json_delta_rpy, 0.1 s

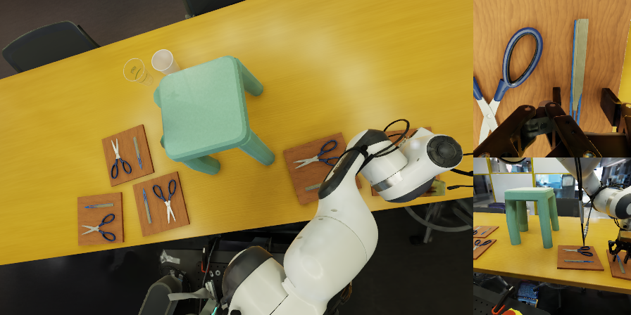R 535 -486 28, -1 1 -100, -10 99 1, 42. Camera 452 -196 965, 11 22 -97, 3 -98 -22

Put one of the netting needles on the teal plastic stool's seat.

{"arm": {"position": {"x": 0.0, "y": 0.0, "z": -2.4}}}
